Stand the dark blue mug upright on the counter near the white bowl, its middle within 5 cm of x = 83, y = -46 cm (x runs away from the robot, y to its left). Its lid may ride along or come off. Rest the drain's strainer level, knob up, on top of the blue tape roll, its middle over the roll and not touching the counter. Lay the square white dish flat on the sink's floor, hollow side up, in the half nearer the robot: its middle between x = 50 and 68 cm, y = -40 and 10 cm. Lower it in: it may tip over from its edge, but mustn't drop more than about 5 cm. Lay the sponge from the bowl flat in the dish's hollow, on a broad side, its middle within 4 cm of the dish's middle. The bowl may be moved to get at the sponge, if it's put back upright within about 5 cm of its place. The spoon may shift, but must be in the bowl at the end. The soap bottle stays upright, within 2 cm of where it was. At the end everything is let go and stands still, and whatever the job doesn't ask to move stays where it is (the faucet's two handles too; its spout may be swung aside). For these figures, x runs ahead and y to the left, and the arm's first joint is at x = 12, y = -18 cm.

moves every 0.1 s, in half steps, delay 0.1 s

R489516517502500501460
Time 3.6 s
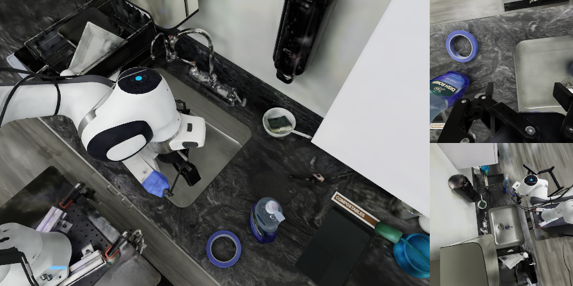C562 R476682322509599492432512573088e372574274

R476532532500502503460
R468544547502502504460
R471544546503502503460
R471542544503502503469
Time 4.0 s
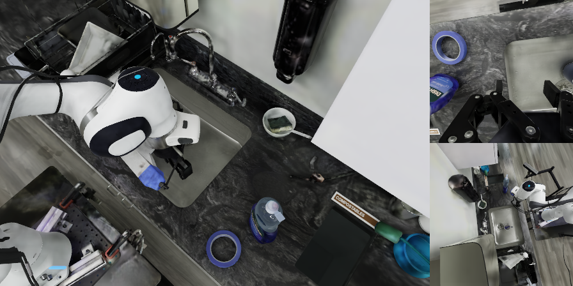C562 R471689329506600493433510573060e374574276

R468544544502500501479
R468544547502500501488
R470544545
R470544542502502501500
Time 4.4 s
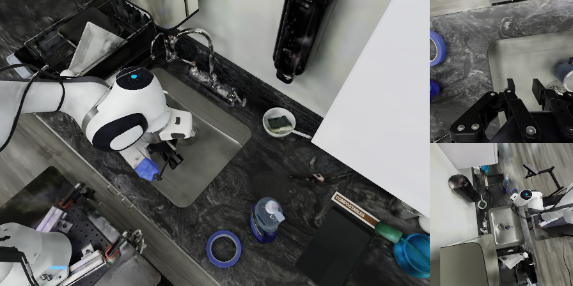C562 R463699339505600494433508574034e377574281

R470544545
R470544545
R470544545502502501500
R468544544
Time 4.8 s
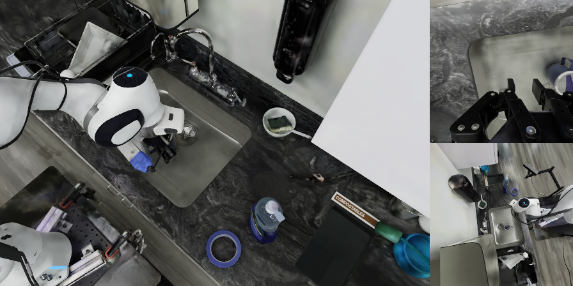C562 R456708348504600494433507574034e381575287

R470544542
R468546544
R468546544502502501500
R470544545
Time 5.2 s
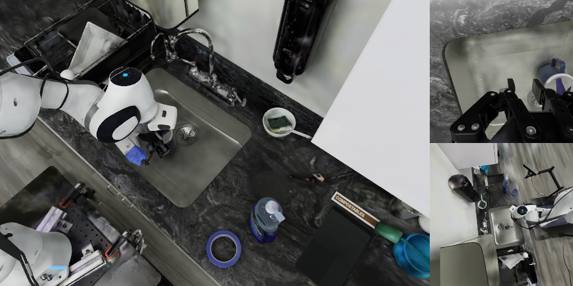C562 R451717356503600494434506575034e384577294

R470542545
R468544547500502503500
R470544545
R471544546
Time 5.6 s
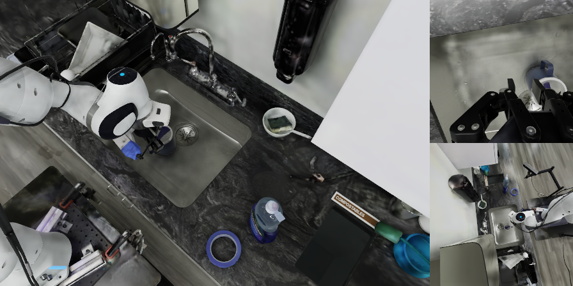C562 R444726364501600495434505575034e388580302

R470542545502500501500
R482524527
R486520522502502501500
R485520524
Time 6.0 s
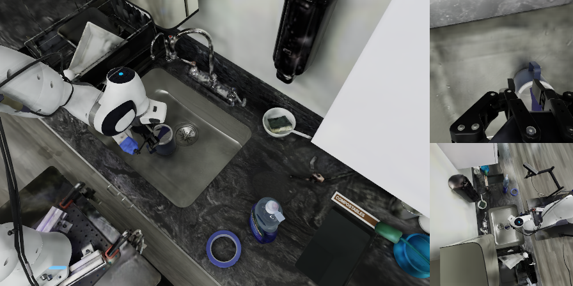C562 R439733372500600495434504575034e392584309

R477528530
R488520521
R494510513502502501500
R493510512
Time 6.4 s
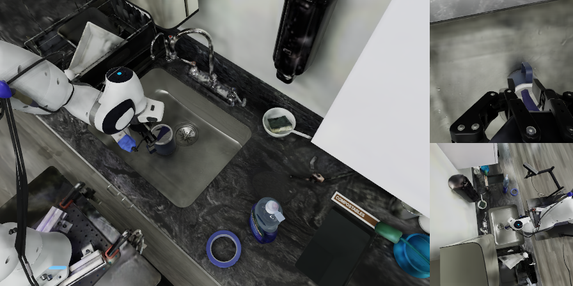C562 R435738376500600495435503576034e393586313

R490514515
R491512514
R494508513
R493508512
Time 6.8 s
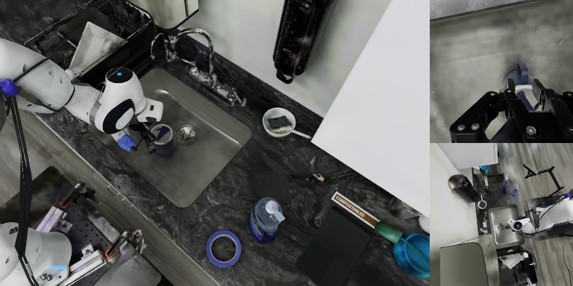C562 R433740378499600496435503576034e394588316

R493510512
R495508509
R498504506
hold
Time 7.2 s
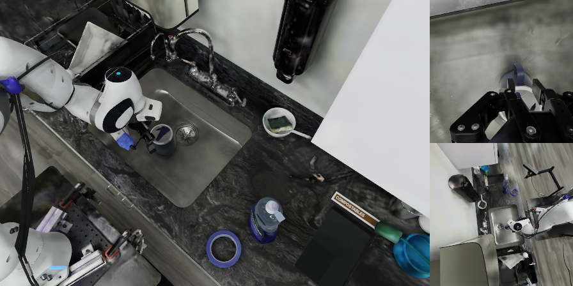C562 R432741379499600496435503576034e394589317

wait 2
R499524504502498501500
R498548506503494503500
R499568504
R500566503
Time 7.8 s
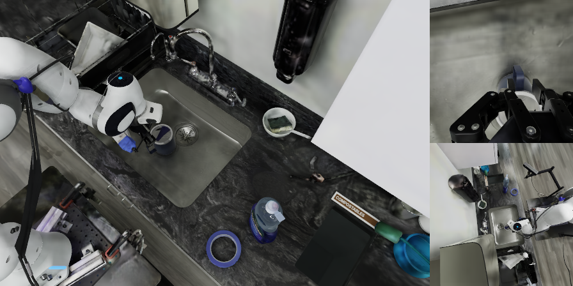C562 R432748380498600497434501575034e396592320

R499548502
R502538501
R503524500
R503518500
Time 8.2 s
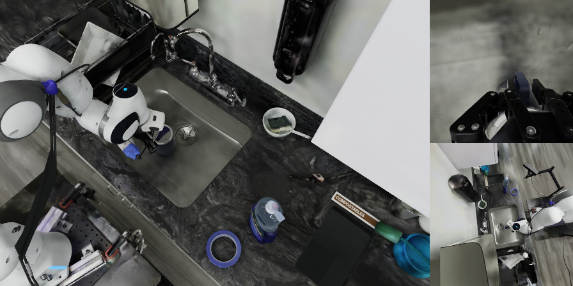C562 R431759380498600497433501575034e401599326

R502508501500500500467
R502502501500500500467
R502500501500500500470
R501500498500500500480
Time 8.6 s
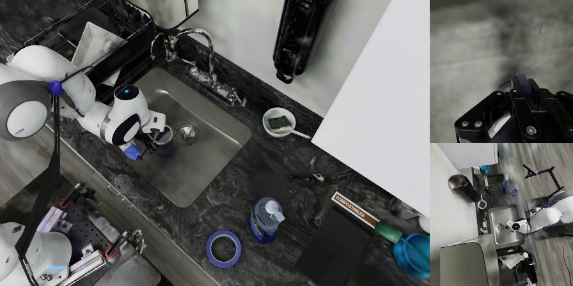C562 R432760380498600497433501575014e401600327

R501500498500500500486
R501500498500500500486
R501500498500500500486
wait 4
R498480499
R498462499
R499444502
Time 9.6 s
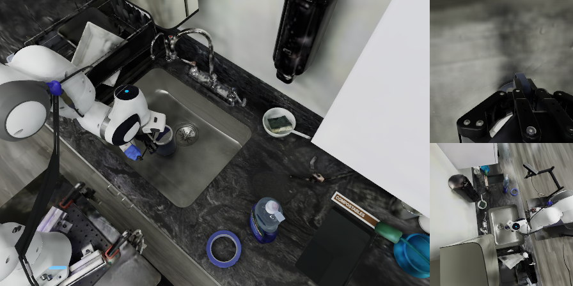C562 R432758380498600497433501575014e401599326

R497442503
R497468503
R499490502
hold
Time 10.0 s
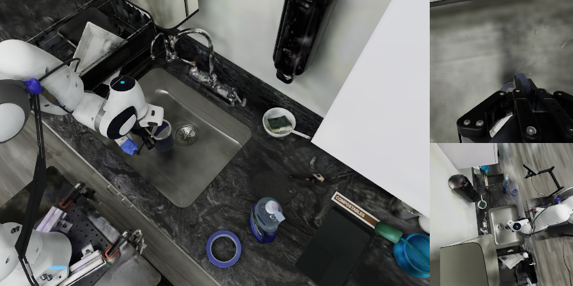C562 R432750379498600497433501575014e398593322

R499498504
R499494507
R499496504
hold
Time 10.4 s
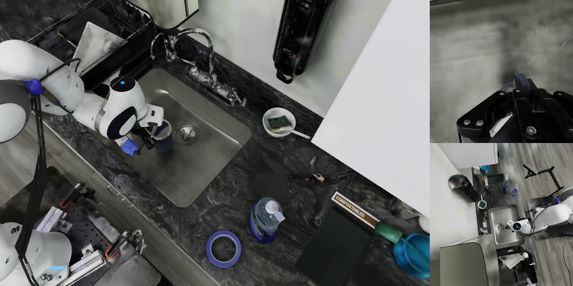C562 R432750380498600497433501575014e398593321

hold
R516486493
R534474487
R560452475
R573444470
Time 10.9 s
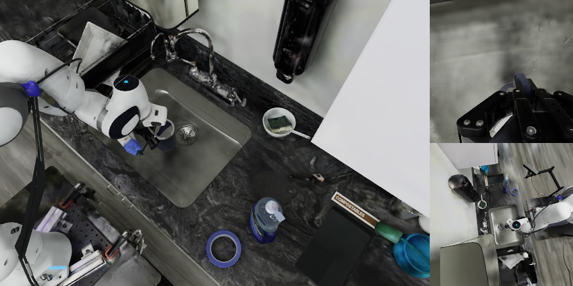C562 R439745377498600497434501575014e398591317

R580438468
R580440468500502500490
R578440469
R578440469
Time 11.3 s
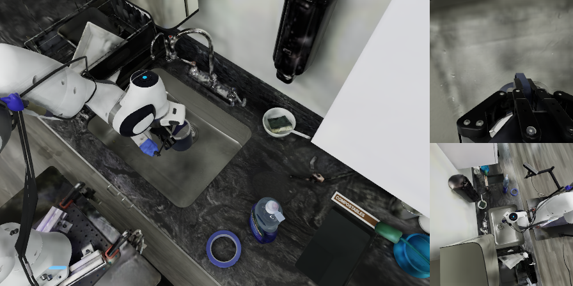C562 R456732370498600498434501575014e399587309

R580438470501502498490
R580438470
R576442472
R574444474
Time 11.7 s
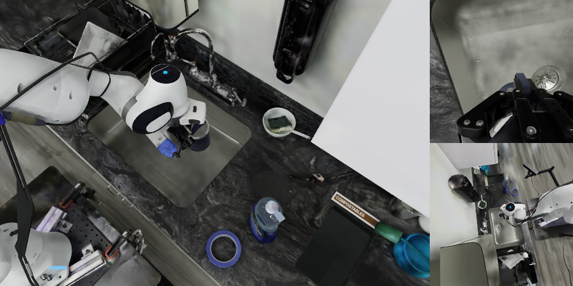C562 R473719364499600499435501576014e399584304

R566458480500502500490
R555468484
R556484487500502500490
R563488488
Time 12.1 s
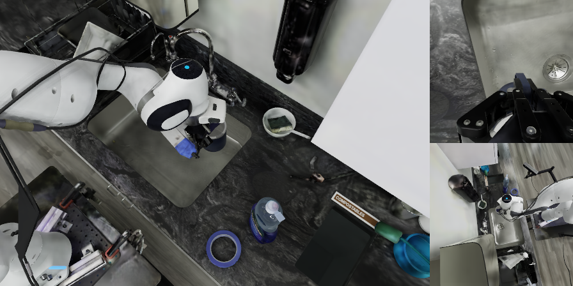C562 R485711360499600499436501577014e402585302

R567498486501502498490
R564500489
R562506489
R564508489
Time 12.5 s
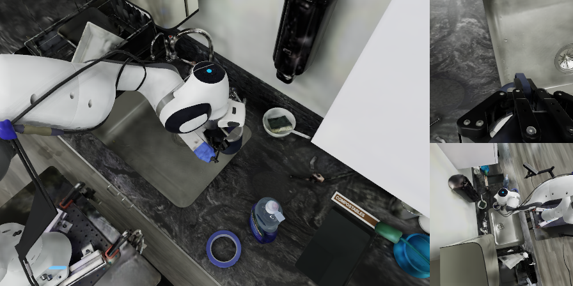C562 R499711357500600500437501578014e408589303

R566512487502502501490
R564514489
R564514489
R560512491
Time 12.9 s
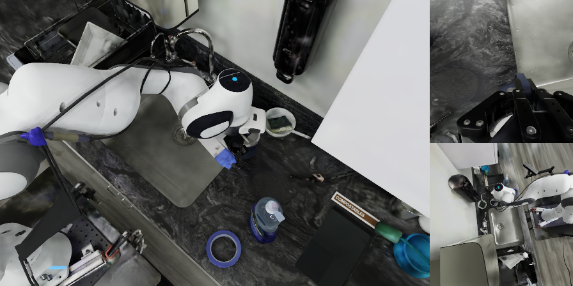C562 R512714354500600500438500578014e416595305

R538508495
R525514498
R521522500
R527526496
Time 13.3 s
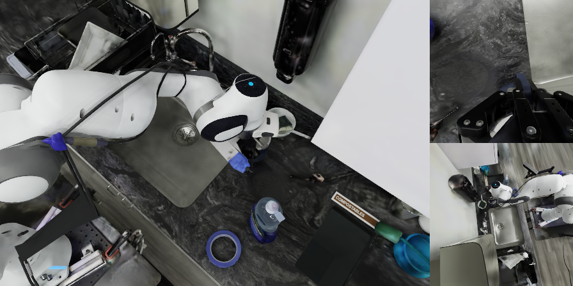C562 R519717353499600500438499578014e421599306

R521516497500502497490
R507510501
R500512503
R500520500
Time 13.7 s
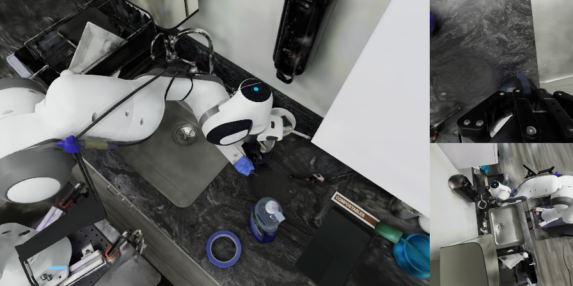C562 R521720352500600500438500579014e423602307

R503518500
R502516501
R502514501
R502514501
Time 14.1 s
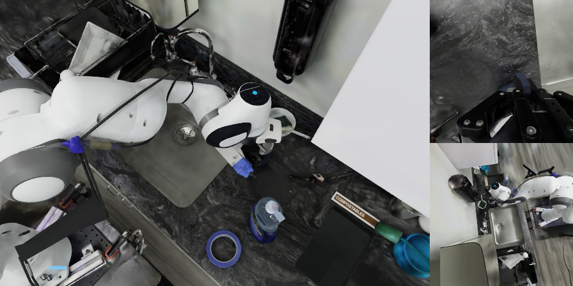C562 R521723352500600500438500579014e424603307

R502508501
R502506501
R502506501
R502506501
R502506501
R502506501
R500506500
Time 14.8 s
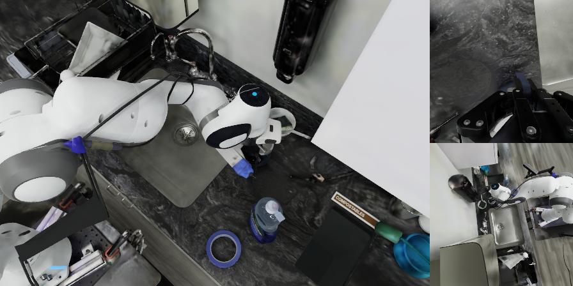C562 R521724352500600500438500579014e424604307

R500504500
R500504500
R500504500500500500522
R500504500500500500522
R500504500500500500522
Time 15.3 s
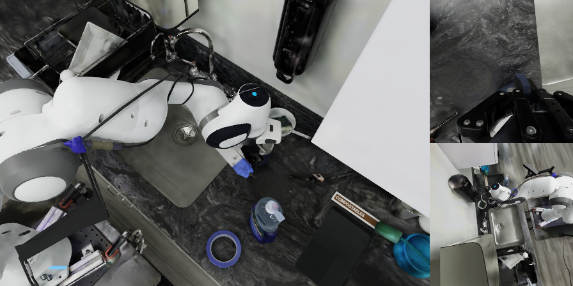C562 R521724352500600500438500579023e424604307

R500498500500500500512
R500468500
R498444499
R486430507499504502500
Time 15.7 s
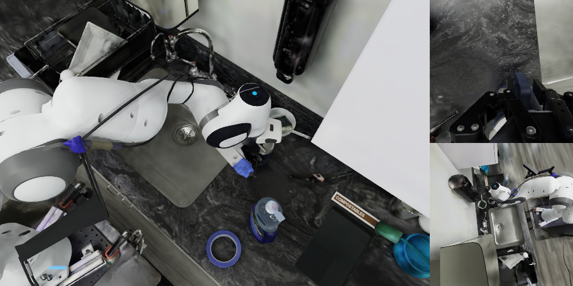C562 R522719352501600501438500579036e423602307

R474438515497506503500
R460478529497510503490
R452508535496516502490
R451528537497516500492
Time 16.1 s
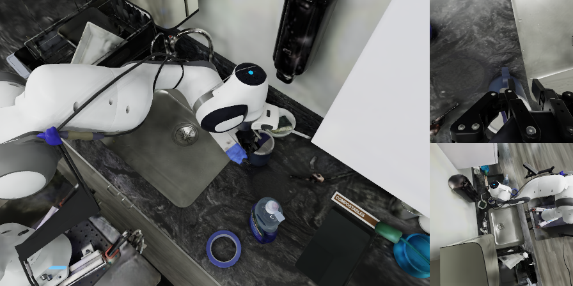C562 R514712358498600499445500584025e418598308

R455526538497514500500
R456528531499512502500
R459534530500512500500
R460540532500512500500
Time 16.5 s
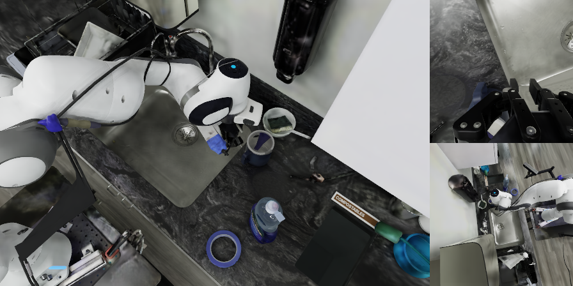C562 R506718365497600498452500588025e416598311

R460542532500510500500
R463542532500510500500
R463544529501510498500
R464546530500508500500
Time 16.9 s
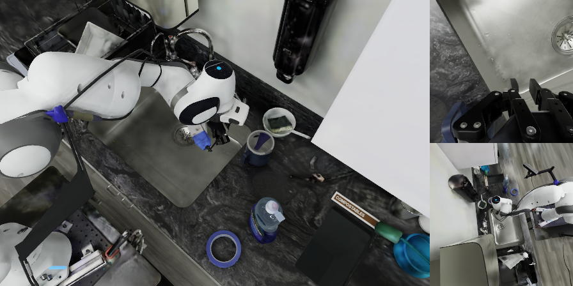C562 R496728373497600498460500592025e414600315

R464544530500508500500
R466544534501508498500
R464544533501508498500
R464546533501508498500
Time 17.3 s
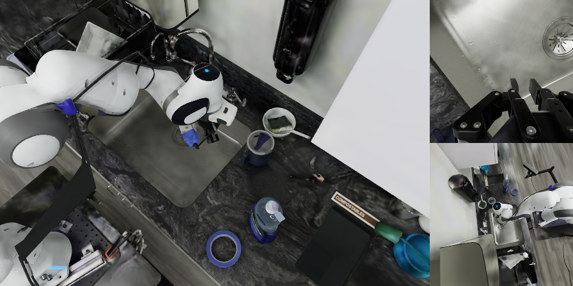C562 R488737379498600499466500594025e414603320

R467546533500508500500
R466546534500508500500
R468546535501506498500
R469544537501506498500
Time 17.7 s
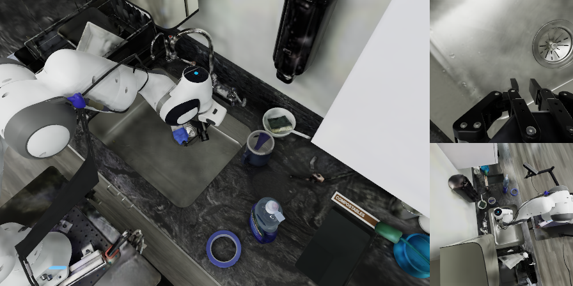C562 R482746385498600499470500596025e414607325

R469546534501506498500
R469546534501506498500
R468546535501508498500
R468546535500508500500
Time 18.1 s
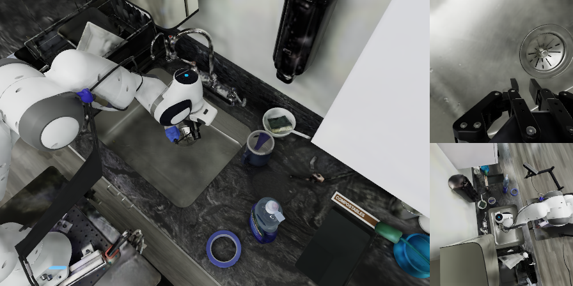C562 R475755392499600499475500597025e413612331

R470544535
R485526521501502498500
R487522518501504498500
R485522518
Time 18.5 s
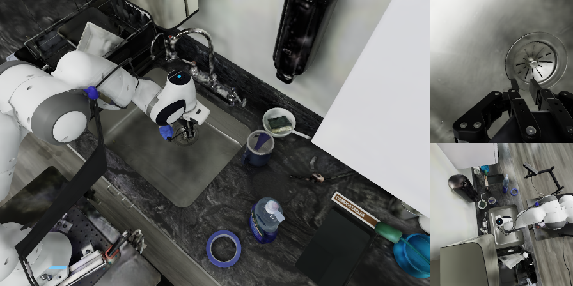C562 R470763398499600500479500598025e412619336

R479530522500504500500
R487520518
R494512510
R494510508500502500500
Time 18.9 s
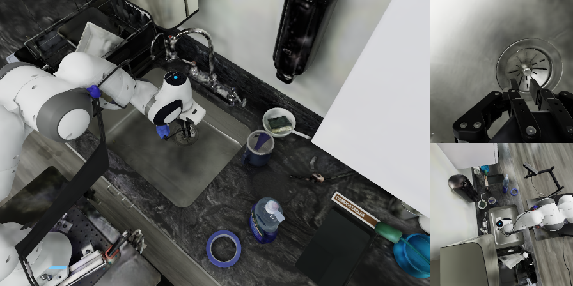C562 R466767401500600500480500598025e411621338

R489514509
R491514511
R494510510501502498500
R494510508
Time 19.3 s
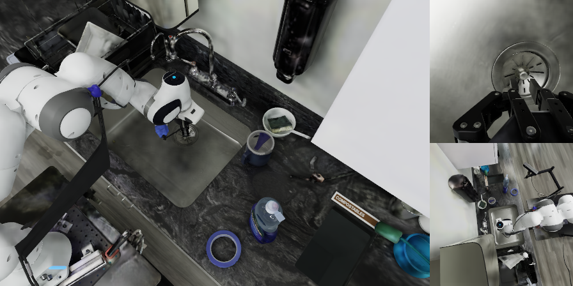C562 R465770403500600500481500598025e410623340

R492510509500502500500
R496508505
R500504503
hold
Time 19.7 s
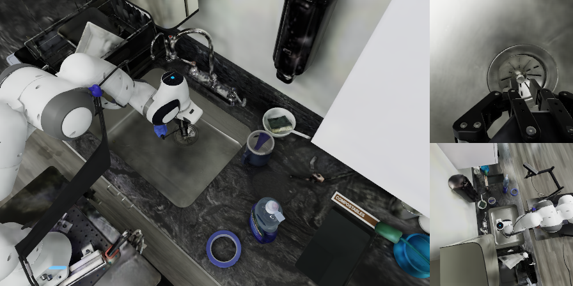C562 R464771404500600500482500598025e410625341

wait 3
R497516503
R495534503
R497536503
R502526504
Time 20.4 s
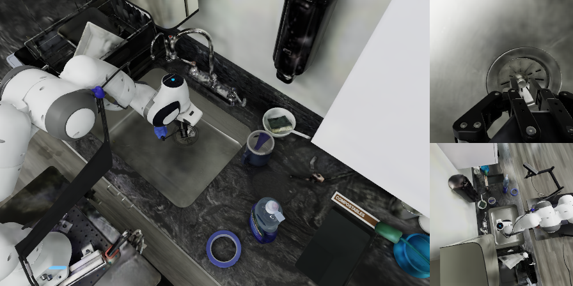C562 R463776404500600499482501598025e410627342

R503512503
R502512501
R500508500500500500476
R500502503500500500476
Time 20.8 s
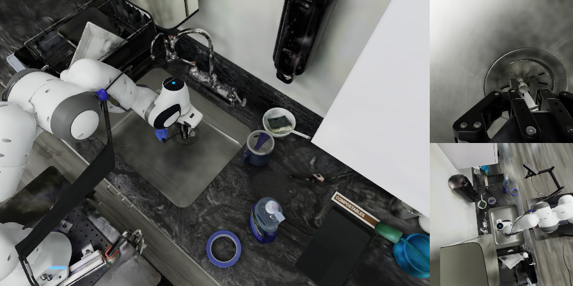C562 R463779405500600499482501598023e411630342

R499498502500500500479
R498500499500500500486
R500500500500500500486
R501500498500500500486
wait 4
R500480500
R500462500
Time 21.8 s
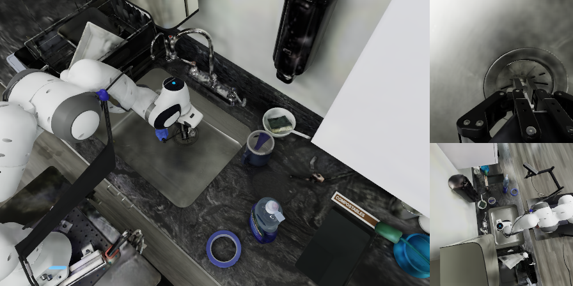C562 R463778405500600499482501598015e411629342

R498446499
R498446499
R498474496
R498494496
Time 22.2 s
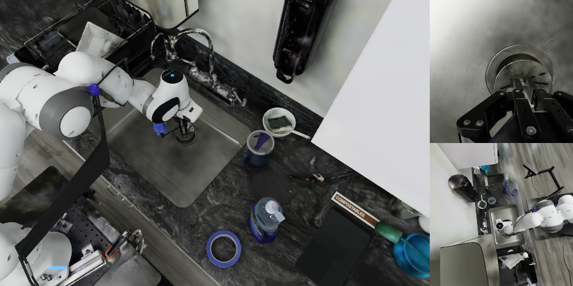C562 R463769405500600500482500598014e409623340

R500506497
hold
hold
hold
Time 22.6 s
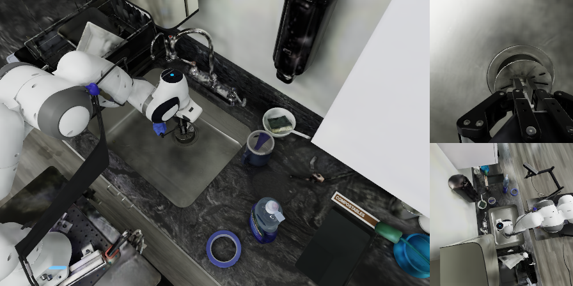C562 R463769405499600500482500598014e409623340

hold
hold
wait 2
R504488483
R510474464
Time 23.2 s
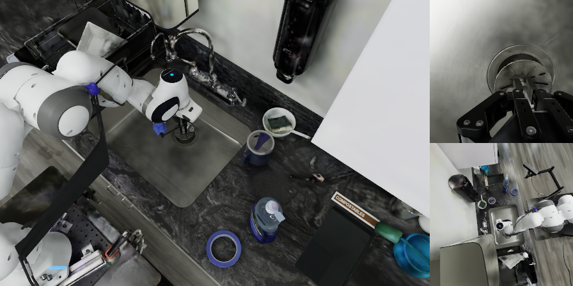C562 R464769404500600499482501598014e409620339

R517452433502502501490
R521438416
R523434407
R522434409
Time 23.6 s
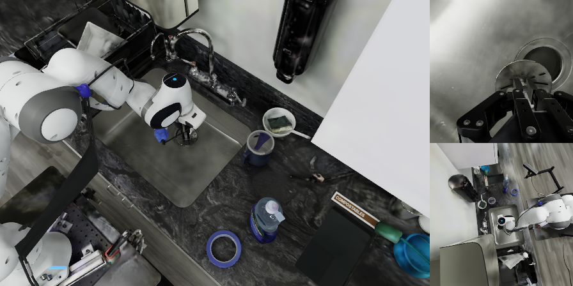C562 R468759390499600499484500599014e410611332

R521436410
R520434407501502498490
R520434407
R519434409
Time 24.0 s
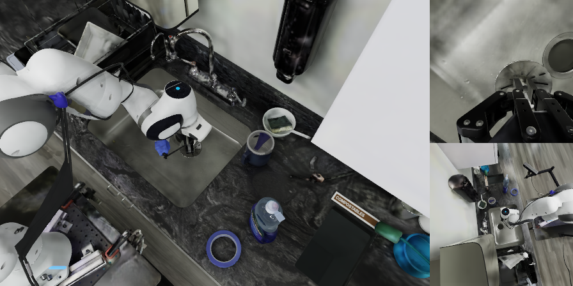C562 R474743369500600500485500599014e407597318

R522436409
R523434407499500502490
R522434409499502502490
R521434410
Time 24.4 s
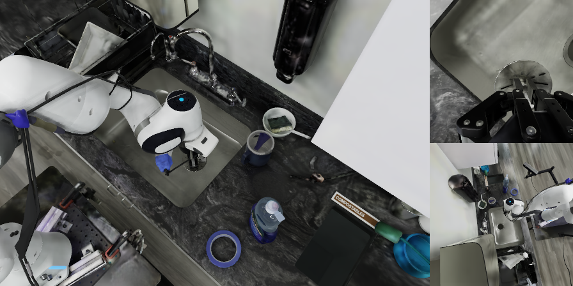C562 R479731352500600500486500599014e403588307

R517442420500502500490
R515450429
R516470438500502500490
R520482436
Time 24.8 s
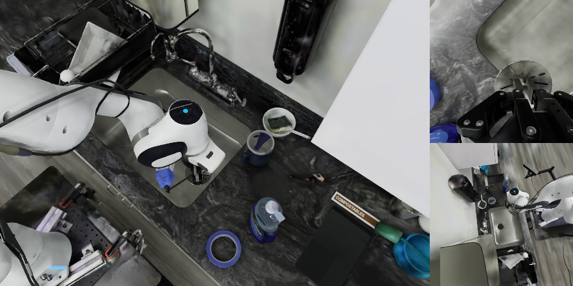C562 R484719336500600500488500599014e398582297

R521494434500502500490
R521494434
R520500436
R520502436502500501490
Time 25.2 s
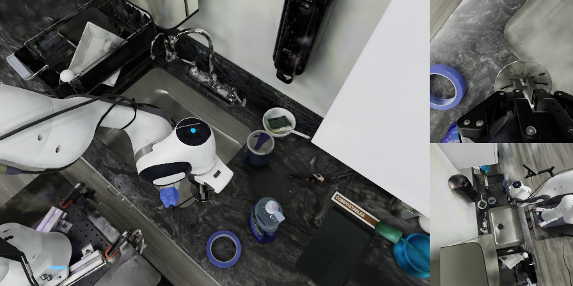C562 R489717322500600500490500599014e398581293

R522508437
R524510437500502500490
R526512438
R525512440
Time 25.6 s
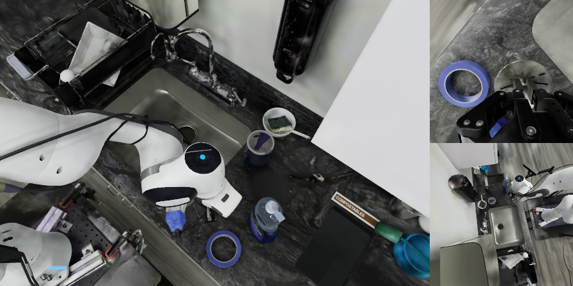C562 R494719306500600499492501600014e401582290

R526512438
R526512438
R516508466
R513506472500502500490
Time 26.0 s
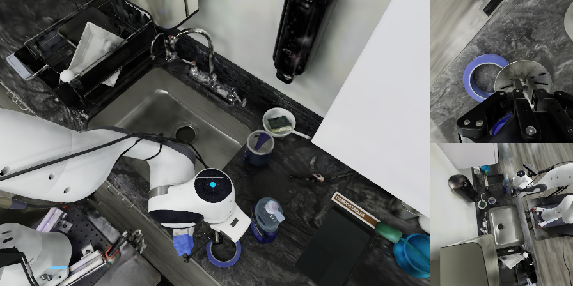C562 R498721295500600499492501600014e405583289

R515506470
R518508460
R511506475
R506504487
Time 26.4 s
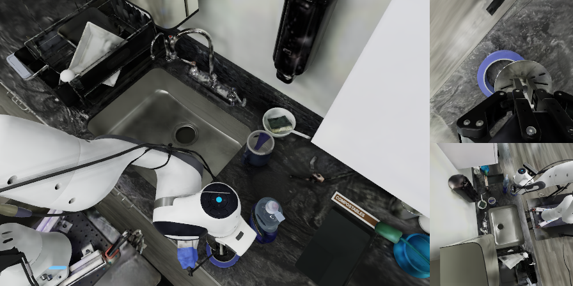C562 R501722288500600499493501600014e407584288

R506504484
R508504481
R507504485
R506504490
